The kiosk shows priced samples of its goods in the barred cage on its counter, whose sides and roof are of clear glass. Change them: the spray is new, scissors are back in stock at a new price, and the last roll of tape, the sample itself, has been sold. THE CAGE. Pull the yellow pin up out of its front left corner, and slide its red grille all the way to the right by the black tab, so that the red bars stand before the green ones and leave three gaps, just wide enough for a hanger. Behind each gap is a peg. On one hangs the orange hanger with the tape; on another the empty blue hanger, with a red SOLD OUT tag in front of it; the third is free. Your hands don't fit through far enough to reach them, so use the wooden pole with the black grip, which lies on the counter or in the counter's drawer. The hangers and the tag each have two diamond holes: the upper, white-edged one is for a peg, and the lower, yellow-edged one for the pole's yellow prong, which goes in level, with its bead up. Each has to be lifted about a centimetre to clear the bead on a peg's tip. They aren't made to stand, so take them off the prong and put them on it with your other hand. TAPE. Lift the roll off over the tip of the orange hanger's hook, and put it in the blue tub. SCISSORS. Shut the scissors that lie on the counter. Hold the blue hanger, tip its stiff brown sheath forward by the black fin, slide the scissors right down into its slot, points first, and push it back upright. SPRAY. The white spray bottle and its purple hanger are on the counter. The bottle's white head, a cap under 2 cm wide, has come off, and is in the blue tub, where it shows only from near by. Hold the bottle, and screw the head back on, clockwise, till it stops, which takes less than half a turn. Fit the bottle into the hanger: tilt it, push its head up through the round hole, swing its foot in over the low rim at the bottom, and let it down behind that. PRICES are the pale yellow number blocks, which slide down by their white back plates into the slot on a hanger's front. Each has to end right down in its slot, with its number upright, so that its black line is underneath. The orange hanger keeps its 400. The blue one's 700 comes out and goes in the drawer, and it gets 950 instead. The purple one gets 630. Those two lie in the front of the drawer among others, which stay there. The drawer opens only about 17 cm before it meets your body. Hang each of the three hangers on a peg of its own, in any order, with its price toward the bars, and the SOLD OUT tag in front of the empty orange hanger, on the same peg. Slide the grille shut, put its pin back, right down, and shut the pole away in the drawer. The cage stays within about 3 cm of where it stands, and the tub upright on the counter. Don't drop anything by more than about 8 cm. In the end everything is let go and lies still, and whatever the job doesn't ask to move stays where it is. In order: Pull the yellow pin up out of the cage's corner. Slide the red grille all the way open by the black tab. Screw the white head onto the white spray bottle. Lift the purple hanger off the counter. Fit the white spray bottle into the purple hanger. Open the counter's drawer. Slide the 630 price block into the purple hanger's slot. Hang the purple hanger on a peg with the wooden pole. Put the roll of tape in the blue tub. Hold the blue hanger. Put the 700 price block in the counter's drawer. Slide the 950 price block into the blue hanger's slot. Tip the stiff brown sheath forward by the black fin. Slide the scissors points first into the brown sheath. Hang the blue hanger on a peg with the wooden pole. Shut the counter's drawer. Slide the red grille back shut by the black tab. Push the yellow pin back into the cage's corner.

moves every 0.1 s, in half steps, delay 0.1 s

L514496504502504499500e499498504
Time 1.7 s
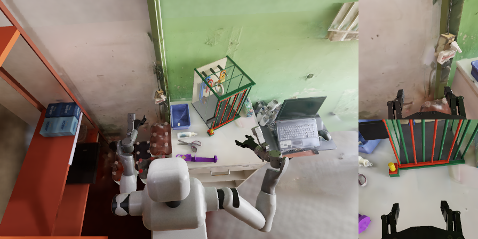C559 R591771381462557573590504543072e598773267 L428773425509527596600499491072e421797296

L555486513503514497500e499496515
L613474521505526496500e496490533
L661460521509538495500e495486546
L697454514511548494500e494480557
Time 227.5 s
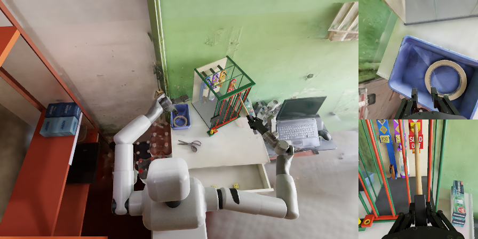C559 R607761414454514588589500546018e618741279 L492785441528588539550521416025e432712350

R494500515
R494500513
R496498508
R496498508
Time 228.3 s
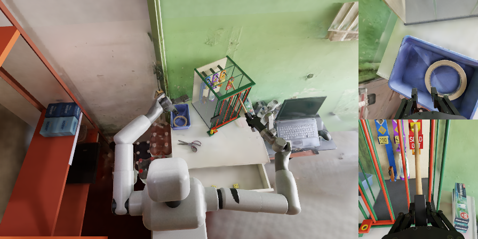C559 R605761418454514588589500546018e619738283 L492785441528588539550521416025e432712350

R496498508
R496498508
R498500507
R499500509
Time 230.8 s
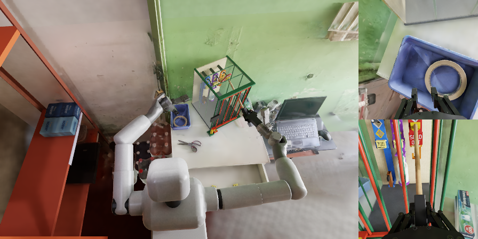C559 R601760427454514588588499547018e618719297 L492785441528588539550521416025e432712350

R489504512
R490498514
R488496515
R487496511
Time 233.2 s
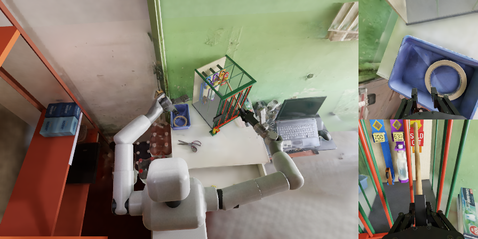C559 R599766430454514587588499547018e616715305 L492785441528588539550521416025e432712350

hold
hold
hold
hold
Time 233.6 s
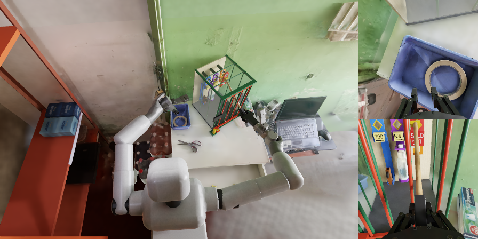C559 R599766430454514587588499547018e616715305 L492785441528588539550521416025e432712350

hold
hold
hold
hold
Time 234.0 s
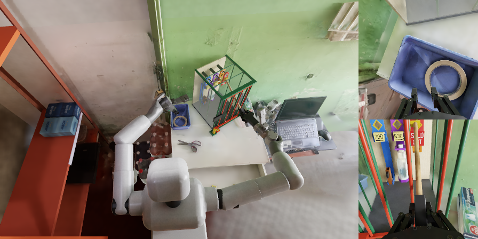C559 R599766430454514587588499547018e616715306 L492785441528588539550521416025e432712350

hold
hold
hold
hold
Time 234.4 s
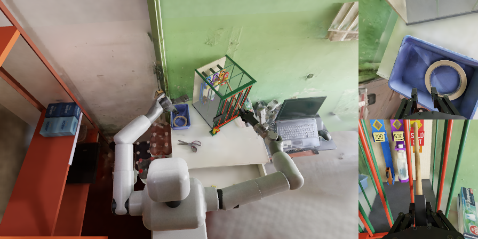C559 R599766430454514587588499547018e616715306 L492785441528588539550521416025e432712350

hold
hold
hold
hold
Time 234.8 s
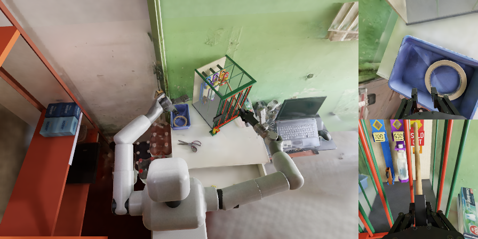C559 R599766430454514587588499547018e616715306 L492785441528588539550521416025e432712350

hold
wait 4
R503500501
R508500504498498501490
R508500504
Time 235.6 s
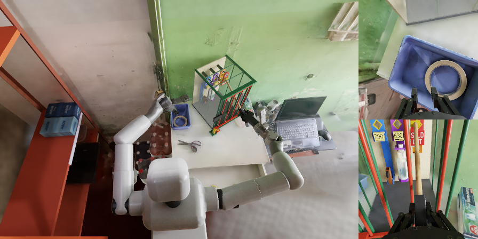C559 R600766430453515587588500548018e616715306 L492785441528588539550521416025e432712350

R508500504497498499490
R506502504
R506500504500498500490
R505502503500496500490
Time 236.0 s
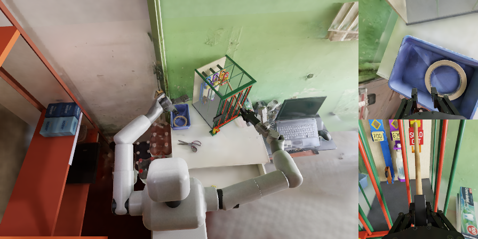C559 R601766431452515586587500549018e615715308 L492785441528588539550521416025e432712350

R508502504
R508502504497498499490
R508502504
R508500506498496501490
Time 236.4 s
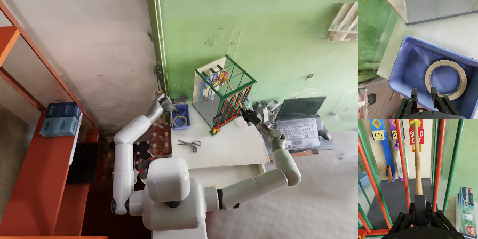C559 R602766431450516585586500551018e614715310 L492785441528588539550521416025e432712350

R506502504
R505504503e502508499
Re504508494
hold
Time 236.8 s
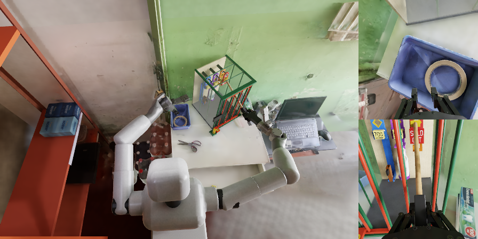C559 R603766432448517584585500553018e614716311 L492785441528588539550521416025e432712350

hold
hold
hold
hold
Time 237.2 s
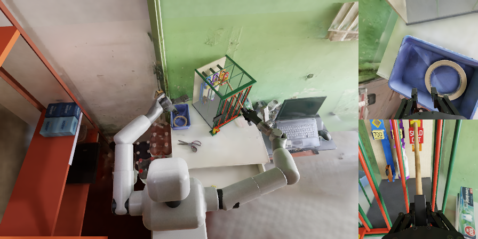C559 R603766432448517584585500552018e614716311 L492785441528588539550521416025e432712350

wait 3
R503500497
R504500494
R506500494
R504498492
R504498492
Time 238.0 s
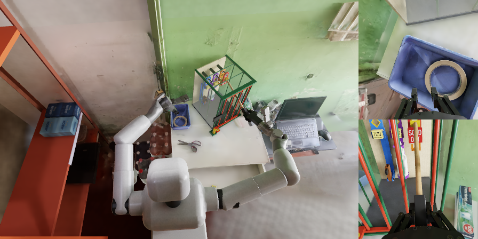C559 R604767431449517584586500552018e615717310 L492785441528588539550521416025e432712350

R502498493
R501498491
R500498494
R502498493
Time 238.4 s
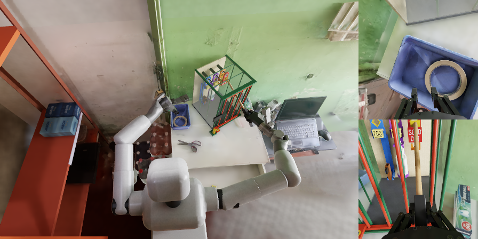C559 R605766429449517584586500552018e615717308 L492785441528588539550521416025e432712350

R502500493
R501500491
R501498491e505508484
R503498495
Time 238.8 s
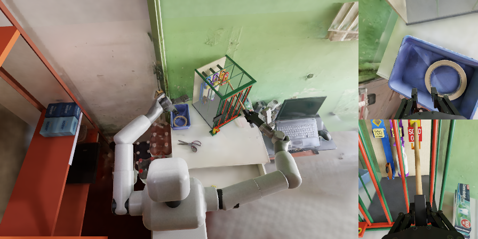C559 R606767428449517584585500552018e616717307 L492785441528588539550521416025e432712350

hold
hold
hold
hold
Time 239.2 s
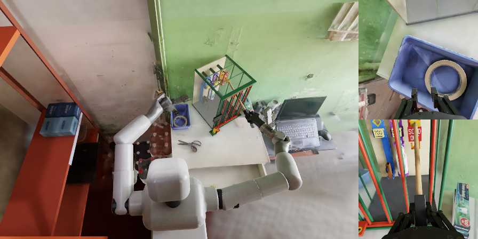C559 R606766428449517584585501552018e617719304 L492785441528588539550521416025e432712350

hold
R504496492e504504486
R516488471501498502490e511516463
R537478441500496506490e517532433
R554472416501496510490e517550412
R565472400503500514490e510566399
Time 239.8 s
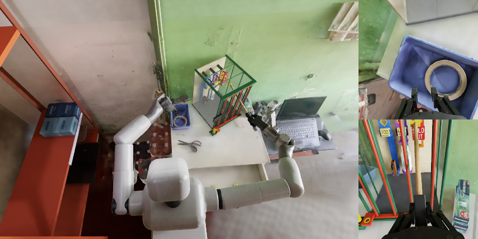C559 R610765419445517582583503555018e618723297 L492785441528588539550521416025e432712350

R570484388501502516490e501576396
R563492386500502519490e489584405
R554496397501504516490e480580422
R542500418503506514490e478564442
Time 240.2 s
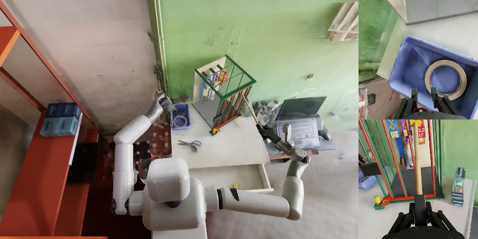C559 R624764393444512582582514555018e618738277 L492785441528588539550521416025e432712350

R523500450501504510490e484540465
R507496483e492518490
R499494498
R498496501
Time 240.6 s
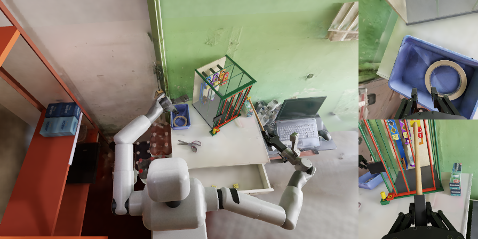C559 R627764387445509583583517553018e615745270 L492785441528588539550521416025e432712350

hold
hold
R490506497e496506495
R470516485499498498490e488518477
R448524471501496496490e476532455
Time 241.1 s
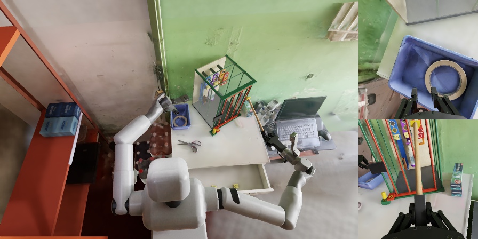C559 R624765386444510582583516554018e613747267 L492785441528588539550521416025e432712350

R433524457502498493490e464542436
R426518451505500490490e453544425
R428508449506502485490e446540423
R438500454505504484490e445532432
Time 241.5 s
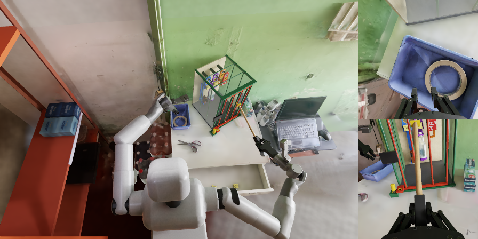C559 R612770378445512582583510555018e607754257 L492785441528588539550521416025e432712350

R453494461506504485490e452524445
R471494476503502490490e469514466
R488498489e487504486
hold
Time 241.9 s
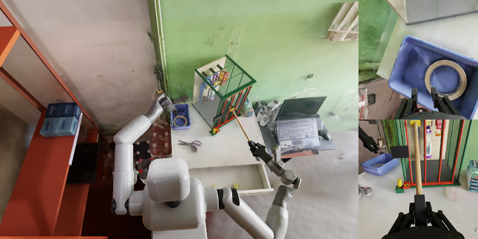C559 R604769371447515584585501553018e599759247 L492785441528588539550521416025e432712350

hold
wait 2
R494500513e502504506
R476500548501500504490e512512528
R447496592505498509490e524520559
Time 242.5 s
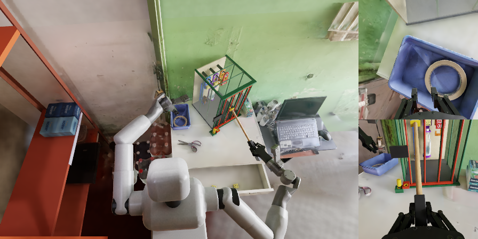C559 R604769373448515584585501552018e600759249 L492785441528588539550521416025e432712350

R422490624505496509490e535520583
R406486635502494506490e538514599
R403482630e538502605
R411480619499496496490e534490600
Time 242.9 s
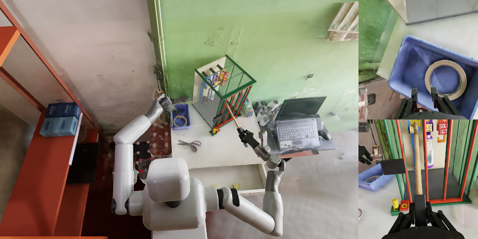C559 R587768401447511584585505553018e606762266 L492785441528588539550521416025e432712350

R429484596497500491490e529482585
R450484570498502488490e521478563
R469488540499500492490e513484538
R486492515e506494517
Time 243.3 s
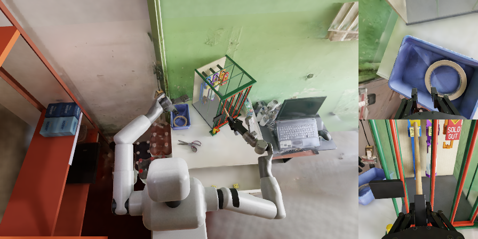C559 R576767416449517584585500552018e611759279 L492785441528588539550521416025e432712350

R497496505
hold
hold
hold
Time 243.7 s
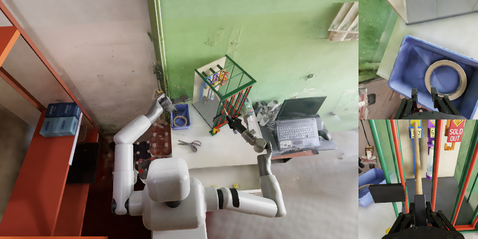C559 R576766416449517584585500552018e611759281 L492785441528588539550521416025e432712350

hold
R496498506
R493500511
R492498515
R492498515
R492496513
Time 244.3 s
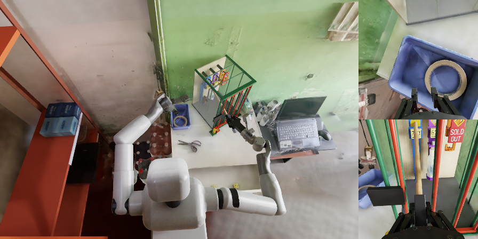C559 R575766419449517584585500552018e612758283 L492785441528588539550521416025e432712350

R492498513
R494498513
R493498511
R493498511
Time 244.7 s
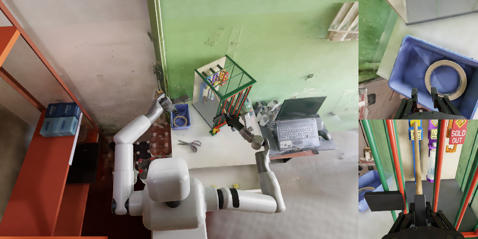C559 R573766421449517584585500552018e612759286 L492785441528588539550521416025e432712350

R494498513
R494498513
R494498513
R496500508
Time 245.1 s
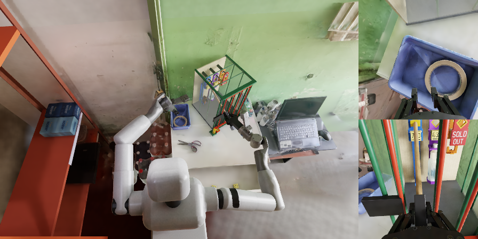C559 R572766423449517584585500552018e612759288 L492785441528588539550521416025e432712350

R499492503
R500484500
R498476501
R498478501
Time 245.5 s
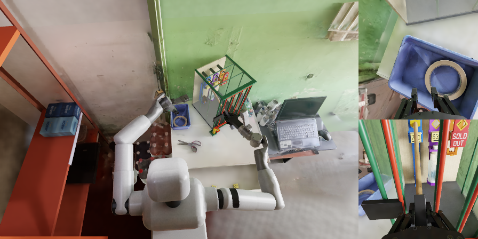C559 R572764424449517584585501552018e612758288 L492785441528588539550521416025e432712350

R500476500
R500476500
R500482500
R498492501
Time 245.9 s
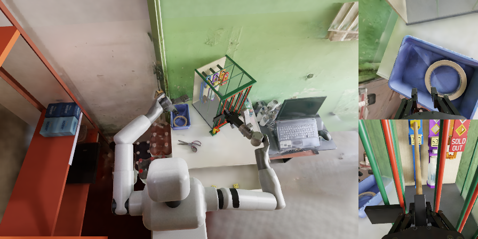C559 R572761424449517584585500552018e612757289 L492785441528588539550521416025e432712350

R498496501
R498496501
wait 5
R504502494 L497500497499502498533
R507504489501500497490 L496498493499502496532
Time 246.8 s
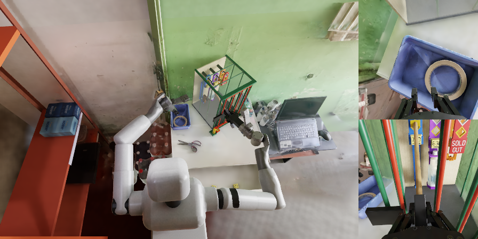C559 R572760424449517584585500552018e612757288 L492785441528588538549521416036e431712350

R509506484 L494496489499504496521
R512504479 L498496488501504496505
R514502478 L497496484501504496500
R514504478 L496494482498506494500
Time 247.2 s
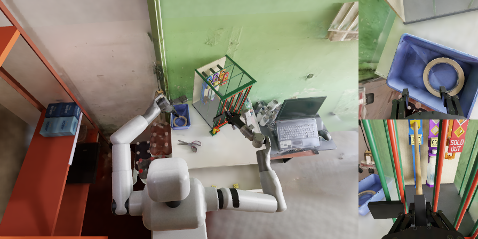C559 R574760421449517584585499552018e612757285 L491785439531587538548520415057e428711349

R512506479 L494492481500508494500
R514504478 L490492478500508494500
R514502478 L489494474499508492500
R514504478 L491492473499510492500
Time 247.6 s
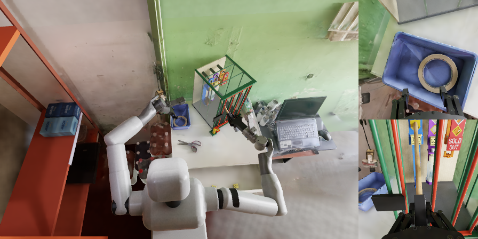C559 R576760417449517584585499552018e612757281 L489784434537586535545517412057e421710348

R512506479 L489492474499510492500
R511506482 L489492474499508492500
R510504486 L490494478498506494500
R509504484 L492494477498508494500
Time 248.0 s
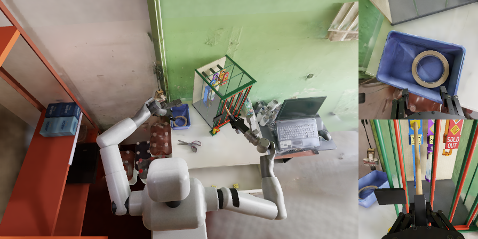C559 R578760413449517584585499552018e611758277 L487783429544584532540513409057e412709345

R511504482 L492492475499510492500
R509504484 L490494478500508494500
R513504481 L491496480500506494500
R515504476 L493496479498506494500
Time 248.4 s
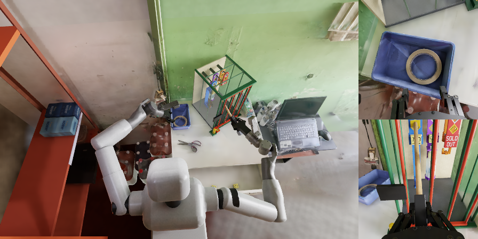C559 R580760410449516584585499552018e610759274 L486782425550581529535511407057e407708343

R517506475 L489496480498506494500
R515504476 L492496482501506496500
R517504475 L491498486501506496500
R516504473 L494498487499506496500
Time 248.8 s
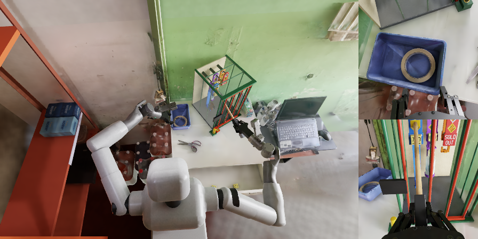C559 R583760405449516584585499552018e609760270 L484781421555579526532510406057e403708341

R518506473 L494498487
R516504473 L494498487499504498500
R519504475 L496498487501504496500e483508493
R517504475 L494500487499504496500
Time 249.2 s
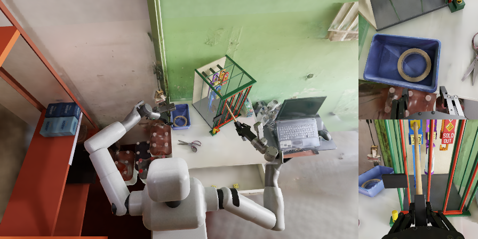C559 R586760400449516584585499552018e607761266 L482780419557579525529509405057e400708340

R514504480 L499500490
R514504478 L499498492499502498500
R515504476 L497498491501504497500
R516504473 L496498489501504496500
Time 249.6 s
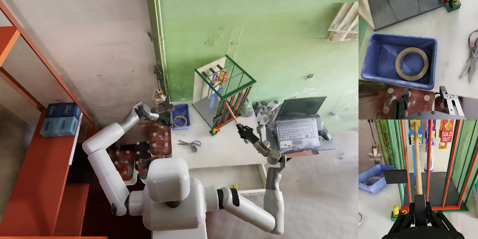C559 R589760395449517584585499552018e606761263 L482780417559578523528508404057e398709339

R516502473 L496498489
R516504473 L496498489499504496500
R519504475 L499498490
R519504475 L495498491499504498500
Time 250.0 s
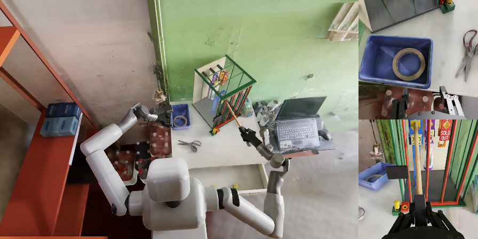C559 R592760390448516584585499552018e604762259 L481779415561576522526507404057e396709338

R519504475 L497498491
R519504475 L495498491499502498500
R519504475 L496500489499504496500
R518504473 L494500489
